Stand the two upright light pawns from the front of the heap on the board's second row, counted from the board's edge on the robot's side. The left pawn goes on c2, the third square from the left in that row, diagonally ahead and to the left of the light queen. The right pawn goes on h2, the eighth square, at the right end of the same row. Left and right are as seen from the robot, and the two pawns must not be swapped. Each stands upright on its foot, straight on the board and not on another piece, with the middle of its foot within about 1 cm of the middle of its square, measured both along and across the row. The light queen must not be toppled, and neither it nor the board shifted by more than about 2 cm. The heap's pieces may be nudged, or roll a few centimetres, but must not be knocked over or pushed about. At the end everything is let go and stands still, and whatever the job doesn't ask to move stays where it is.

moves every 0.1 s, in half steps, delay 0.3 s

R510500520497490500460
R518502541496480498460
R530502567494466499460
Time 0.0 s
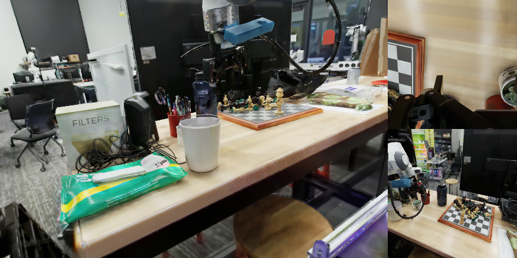C518 R526523412511597523422522442088e616425333

R534504587492458499467
R530506577494464499478
R530506577494462499488
R527506580493458498500
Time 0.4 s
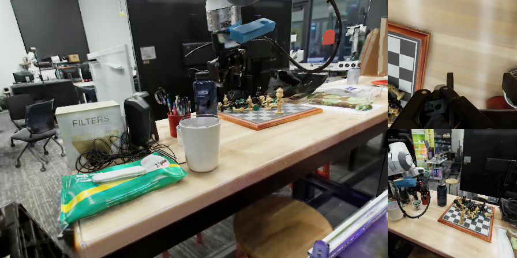C518 R529523417509597522428522434059e616425335

R521502569494462499500
R523500578494462499500
R523500585493458500500
R518498574493464500500
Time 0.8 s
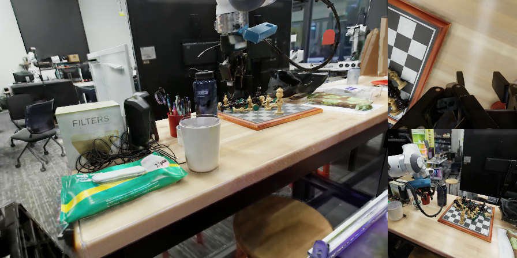C518 R535524428507598520442520421041e616425338

R520498580493462500500
R519500586490458500500
R513498575493464500500
R516500582491462502500
